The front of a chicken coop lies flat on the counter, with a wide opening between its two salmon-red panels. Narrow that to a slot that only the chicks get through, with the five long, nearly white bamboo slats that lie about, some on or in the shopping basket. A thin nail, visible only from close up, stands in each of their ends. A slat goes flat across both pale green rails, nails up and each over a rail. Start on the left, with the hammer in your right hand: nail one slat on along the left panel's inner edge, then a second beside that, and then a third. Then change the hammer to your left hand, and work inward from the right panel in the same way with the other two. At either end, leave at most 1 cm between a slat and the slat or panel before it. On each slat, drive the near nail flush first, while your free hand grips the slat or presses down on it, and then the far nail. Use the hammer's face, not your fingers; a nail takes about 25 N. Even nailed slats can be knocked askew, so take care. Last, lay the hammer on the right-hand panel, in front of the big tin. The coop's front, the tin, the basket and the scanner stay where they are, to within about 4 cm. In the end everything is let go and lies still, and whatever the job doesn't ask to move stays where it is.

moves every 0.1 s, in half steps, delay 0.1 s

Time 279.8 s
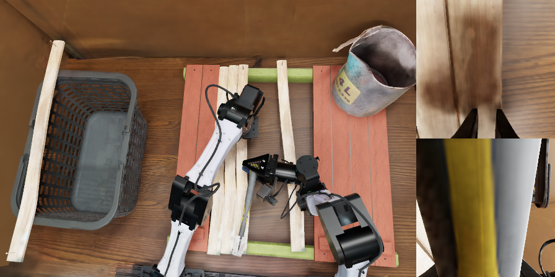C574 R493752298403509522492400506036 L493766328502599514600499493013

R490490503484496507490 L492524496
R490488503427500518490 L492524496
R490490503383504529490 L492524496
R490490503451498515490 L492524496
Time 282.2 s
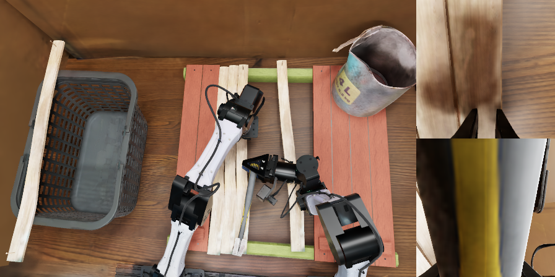C574 R492751298403508522495401513036 L493766328502599514600499493013

R494500500 L492524498
R494502498 L492524498
R496500496 L492524498
R496500496 L492524498
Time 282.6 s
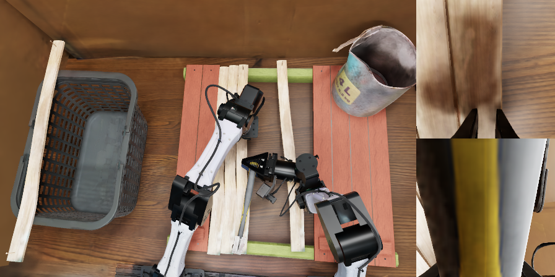C574 R492751299403508521495401513036 L493766328502599514600499493013

R496500494 L492524498
R498500496 L492524498
L492524498
L492524498
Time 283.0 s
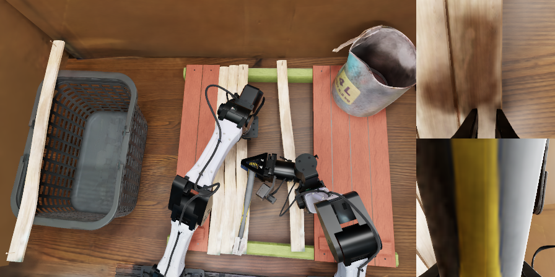C574 R492751298402507520495401512036 L493766328502599514600499493013

L492524498
L492524498
L492516498
L492508498
L488494493496500504500
L483478491496502504500
L466464472490502505500
L454450461488502505500
L445448449488504503500
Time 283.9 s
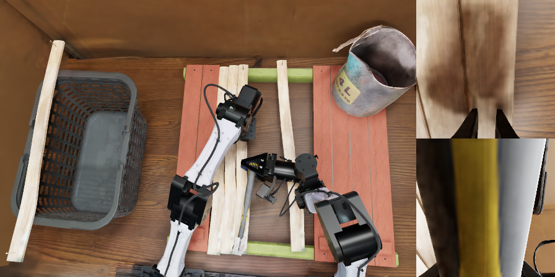C574 R492751298402507520495401512036 L488766323498600506600502494013

L443446445490506499500
L444448441488506499500
L448458435486508499500
L452464431484508497500
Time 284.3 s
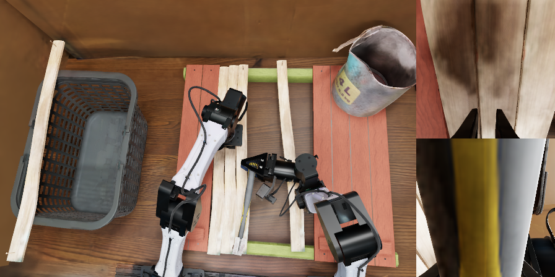C574 R492751298402507520495401512036 L478761314496600498600503494013

L454468429482508497500
L461468424482508497500
L471470420482508497500
L479472417482508497500
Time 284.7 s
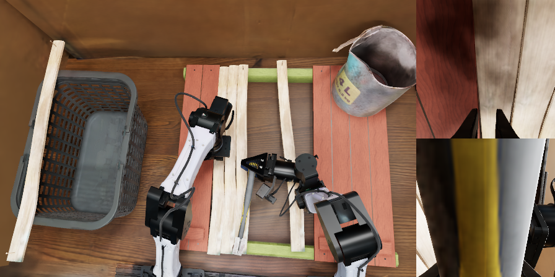C574 R492751298402507520495401512036 L470760302495599485600503492013

L487474417480508497500
L493476414480506497500
L497480418480506497500
L502480438488506497500
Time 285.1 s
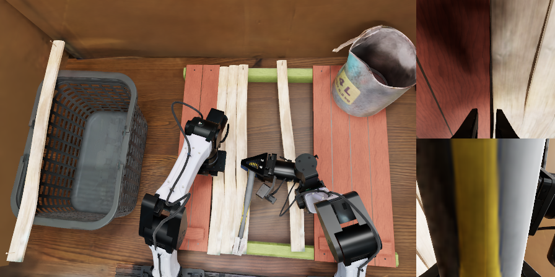C574 R492751298402507520495401512036 L467759288494596471599503490013

L505480448490506497500
L507480451490506499500
L507480451490506499500
L510482457492506496500
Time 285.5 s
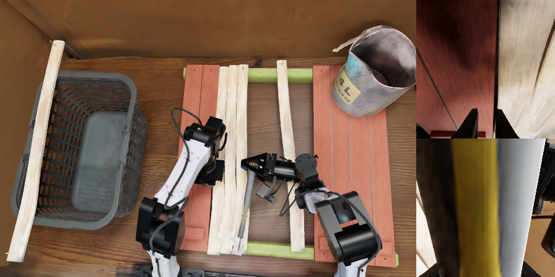C574 R492751298402507520495401512036 L466759281493593465599503489013

L508480463494504496500
L508480469496504496500
L508482471498506498500
L508482471496506498500
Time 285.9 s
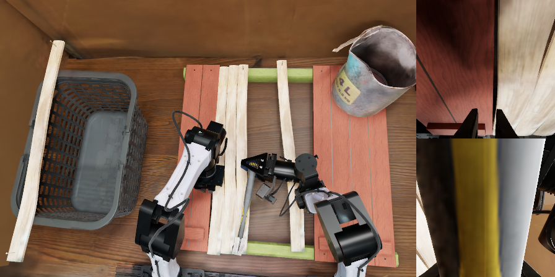C574 R492751298402507520495401512036 L466758277493592462599502489013

L508482471496504498500
L506482472496504498500
L507482478
L509482483
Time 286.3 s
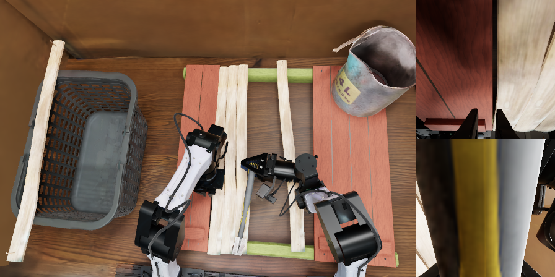C574 R492751298402507520495401512036 L466758275493591459599502488013

L509482487
L507482488
L507482488
L507482488
L506486492
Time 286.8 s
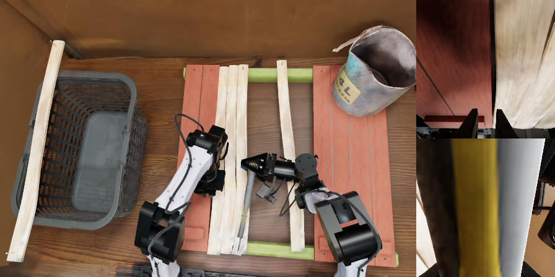C574 R492751298402507520495401512036 L466757274493591459599502487013

L504492494
L500498496
hold
hold
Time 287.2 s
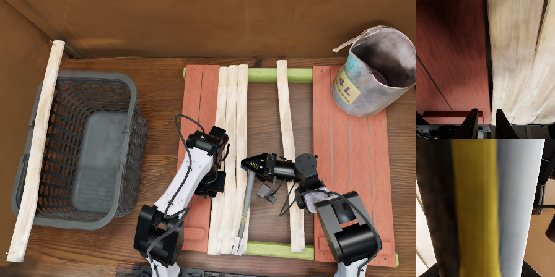C574 R492751298402507520495401512036 L467756273493591459599501487013

hold
R508498502496502500490 L500498504504500498500
R514494503494506502490 L501498510510500497500
R534488506486514507490 L501494522520500497500
R552482507479520511490 L500494536530500496500
R575476514469528516490 L499490546540500496500
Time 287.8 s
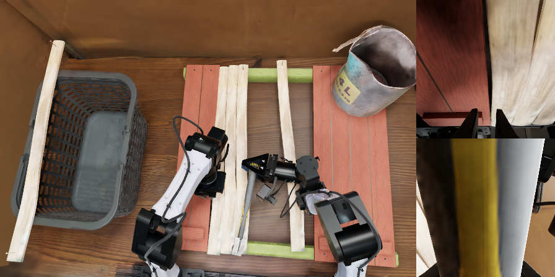C574 R494751298403506524498401515036 L467755275496594466599499487013

R587464519465534520490 L495488552546500497500
R563464516473526516490 L490492539532500500500
R563458516473528518490 L488492539532500502500
R573456518473532520490 L489496547538498502500
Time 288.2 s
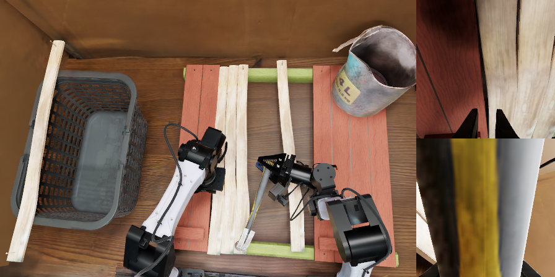C574 R505749300407503536508405529036 L468753281501599487599497486013

R563462514479526517490 L488494539530498502500
R567460518477528517490 L486488539532498502500
R575460518473532520490 L489490549540496502500
R563462514481528515490 L486494539530496504500
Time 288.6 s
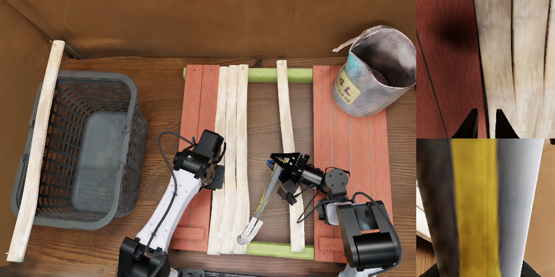C574 R515745301412501548519410539036 L469752288504600507599497485013

R565462518479530517490 L484490539532496504500
R571466520475534517490 L487490551540496502500
R580464527477544519490 L487486557546496499500
R578460533483550517490 L485482557548496501500
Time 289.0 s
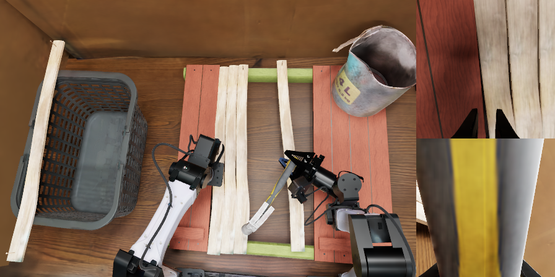C574 R525742303420502560533418546036 L469750295507596528599497485013

R564468540491554515490 L483486555548496501500
R559472549497558510490 L481490553546496503500
R555474553500562506490 L481494553544496503500
R551470555504564504490 L481496553546496503500
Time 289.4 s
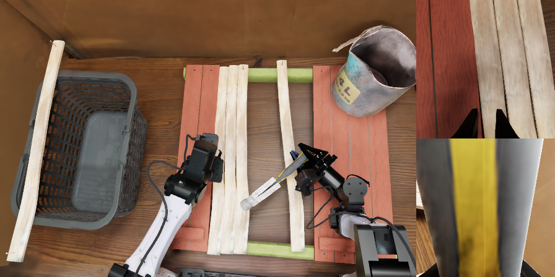C574 R532741309437504578548424543036 L470747304512583555599496484013

R549466553506564504490 L479500551546496503500
R551462551508564504490 L477502549544494503500
R553456553510564503490 L475504552544494503500
R555448557514566503490 L475506552544494501500
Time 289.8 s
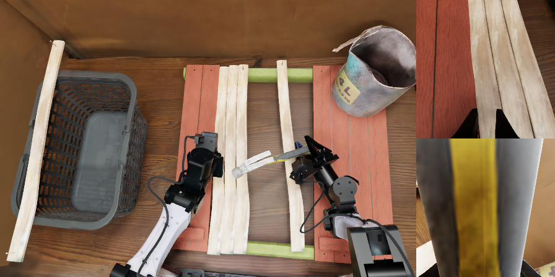C574 R537744315461509592559426532036 L471745313516562577598497482013

R554440561516566501490 L473514550540492502500
R552434565518566503490 L475528548536492504500
R548436565518566501490 L475536548534492504500
R544440564516564497490 L477536547534492504500
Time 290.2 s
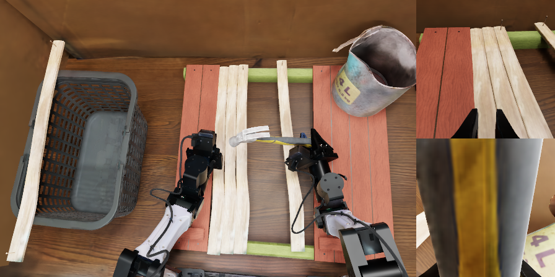C574 R542744322489511599564425516036 L471742321518535592598496482013

R534440562516564491490 L477536549534492504500
R526436561517562487490 L477536549534492504500
R517432557517562483490 L477538543528492504500
R513430555517560481490 L478538539524494503500
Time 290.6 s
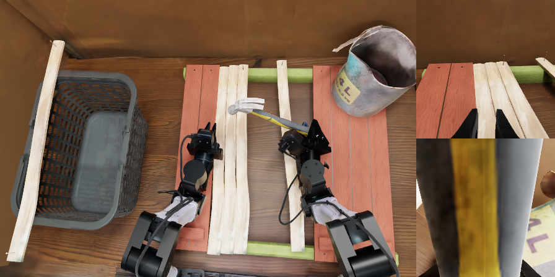C574 R543747330516514598559419502036 L470743329517509598599498483013

R511428553517560481490 L484530533518494503500
R511426553517560481490 L486518531514496503500
R511424549515562481490 L489508525510496501500
R509424546515560483490 L489504521506496502500
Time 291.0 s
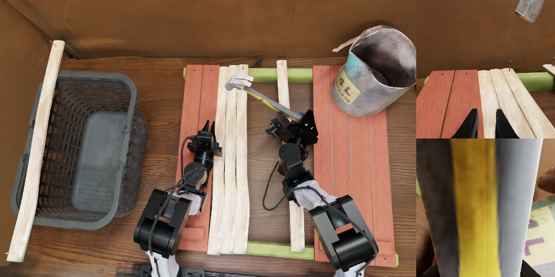C574 R542748338541513590545411493036 L469746331516501599599500484013

R510420529519546491490 L489506519
R510422525519542491490 L489504517
R506422526517538491490 L489504517
R500424526516534491490 L489506517
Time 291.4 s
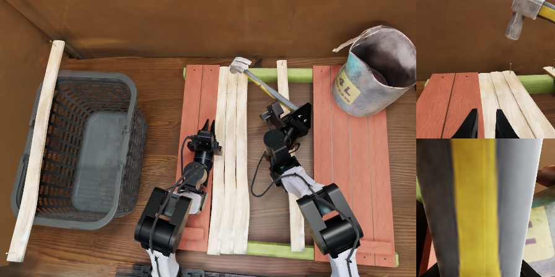C574 R543748343558509581532406487036 L469746332516501599599500484013

R499432518511528489490 L491504513
R499436514507526486490 L494502506
R499436514507522488490
R499438510503516484490
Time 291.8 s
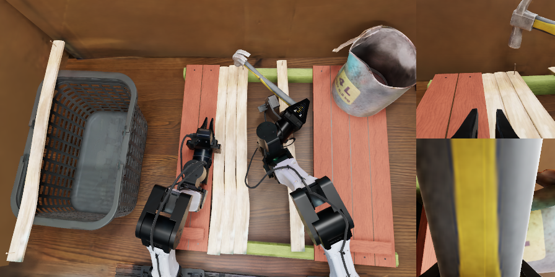C574 R543749345566506575520403491036 L468747334514500599599501486013

R498440508499512484490
R496438508503510488490
R494434508508508492490
R494432508514508497490
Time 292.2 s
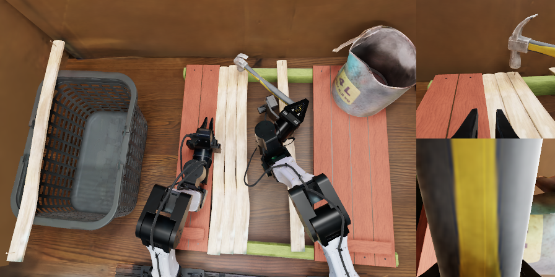C574 R543750345568506573510400499036 L468747334514500599599501486013

R496436508514508501490
R496440508514508503490
R496442508514508503490
R496442506516506505490
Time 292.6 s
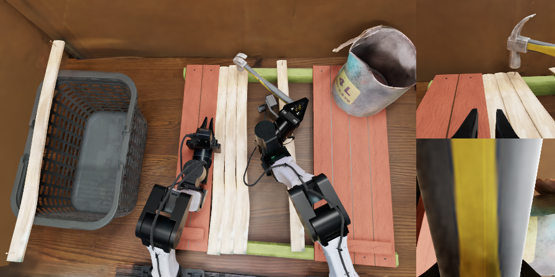C574 R543749345569505573507400499036 L468747334514500599599501486013

R498448506516506505490
R498458504514504507490
R498468502512502507490
R498480500508500506490
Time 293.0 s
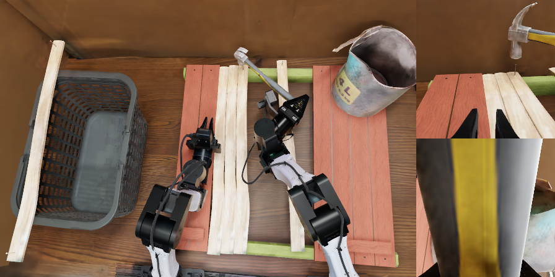C574 R543744346571502571508400495036 L468747334514500599599501486013

R498484500506498504490
R498484500506498504490
R498486500
R500490500
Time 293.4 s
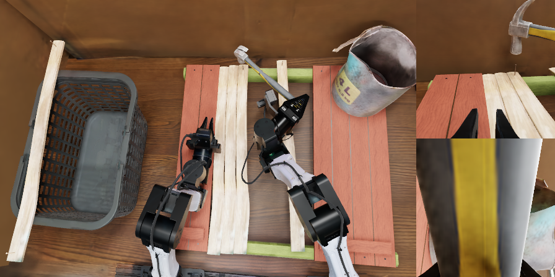C574 R543744346571501571508401493036 L468747334514500599599501486013

R500490500
R500490500
R500490500
R500492500
R500492500
R500492500
R500496500
hold
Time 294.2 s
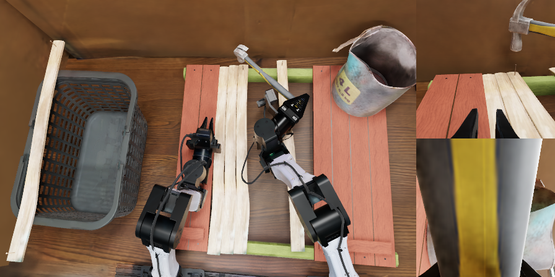C574 R543742346571501571509401492036 L468747334514500599599501486013

hold
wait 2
R496504500502500506490
R490506503509500514490
R492504502532500538490
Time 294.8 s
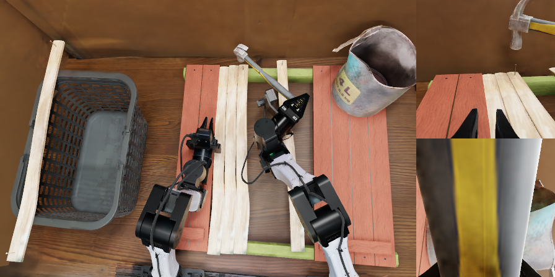C574 R543743346570502571511401492036 L468747334514500599599501486013

R492496502558502561490
R494490504519502519490
R496488504472502468490
R498492504425500420490
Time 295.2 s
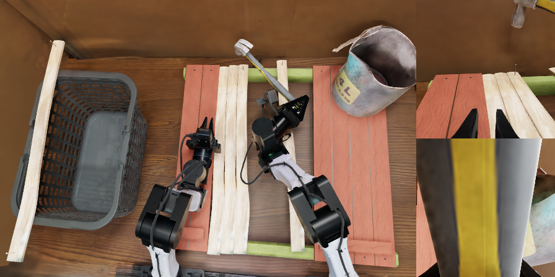C574 R541743346570502572524405480036 L468747334514500599599501486013

R500502502396500394490
R500506502449502449490
R498504502513502513490
R500514500558504561490
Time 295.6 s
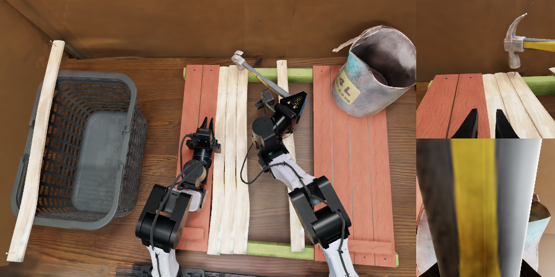C574 R541741346570502572497400505036 L468747334514500599599501486013

R500514500587504591490
R502516500538504540490
R502516500479502479490
R502520500423502424490
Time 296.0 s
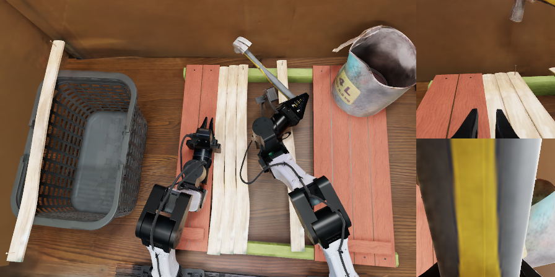C574 R541740347570501572524405478036 L468747334514500599599501486013

R502524500393502392490
R502522500447502449490
R500522500509502512490
R502522500560504565490
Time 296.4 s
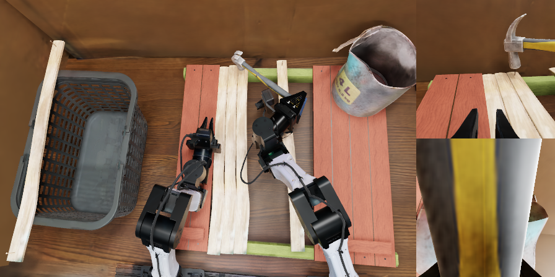C574 R541741346570502572496400506036 L468747334514500599599501486013

R502520500590504593490
R502520500539504542490
R502522500477502479490
R502526500421502422490
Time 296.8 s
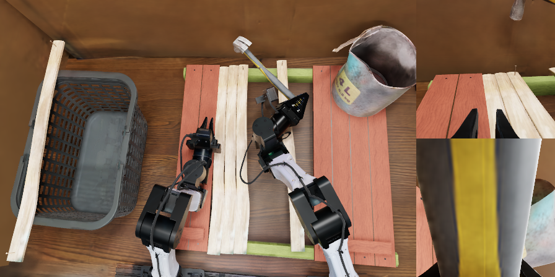C574 R541740347570501572524405478036 L468747334514500599599501486013

R502526500393502392490
R502526500447502447490
R502526500509502512490
R502528500560504565490
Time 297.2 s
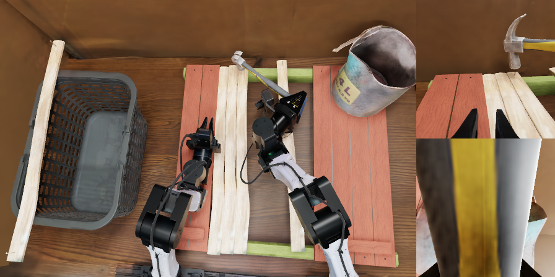C574 R541740346569501572496400505036 L468747334514500599599501486013

R502528500588504595490
R502530500536504540490
R502528500477502477490
R502530500421502422490
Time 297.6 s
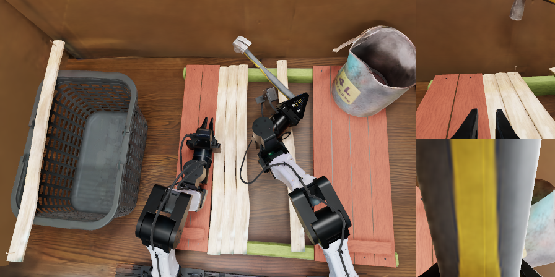C574 R541740347569501572524406477036 L468747334514500599599501486013

R502536500389502392490
R502534500445502447490
R502530500509502512490
R502530500526504531490
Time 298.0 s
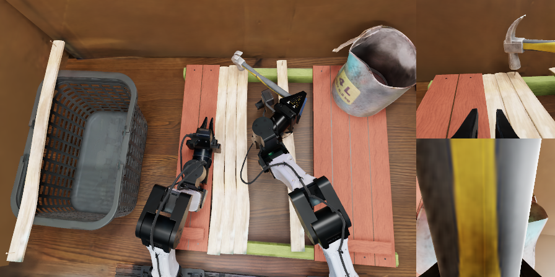C574 R541740346569501572496400506036 L468747334514500599599501486013

R502530500521504525490
R502530500509504512490
R502530500
R502530500
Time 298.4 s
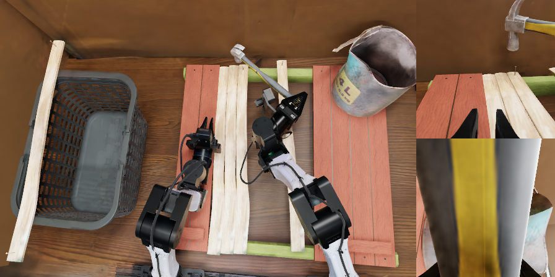C574 R541740347569501572508401494036 L468747334514500599599501486013

R502530500
R502530500494502498490
R502528500494502496490
R500524502496502496490
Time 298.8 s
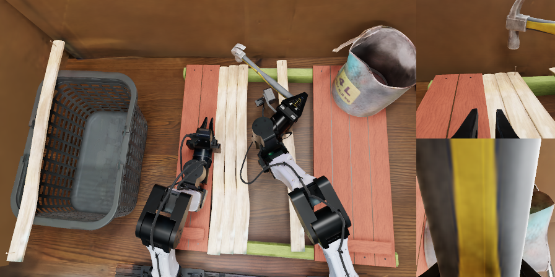C574 R541742346570502571509401494036 L468747334514500599599501486013

R500516502
hold
R500492502
R498488502
